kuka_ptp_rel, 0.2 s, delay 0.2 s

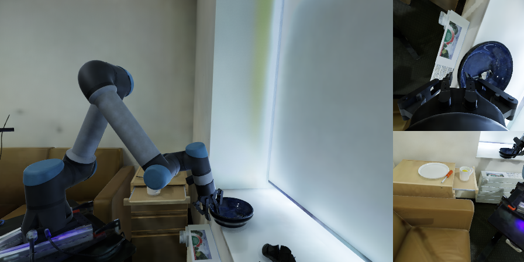R joints -244 -62 113 -154 -80 -127, 415 -460 94, 24 -12 -96, 86 -42 27, 32. Camera -216 -844 527, 80 59 -13, 60 -80 1

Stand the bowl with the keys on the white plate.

PTP_REL {A1 -0.04, A2 -0.31, A3 0.05, A4 0.19, A5 0.05, A6 -0.03}
GRIP(0.2)
